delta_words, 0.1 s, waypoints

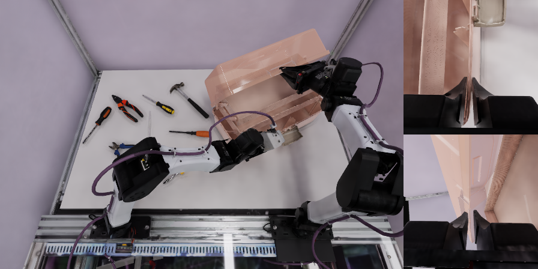R 263 556 573, -48 21 85, 10 98 -19, 10. L 177 756 406, 63 53 57, 43 38 -82, 10. Camera 858, -2 86 51, 100 2 0

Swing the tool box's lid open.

R right 25 up 18 away 66 tipnear 3 cw 11 tipright 1 close 9 L right 14 down 1 near 28 tipnear 2 cw 6 close 10
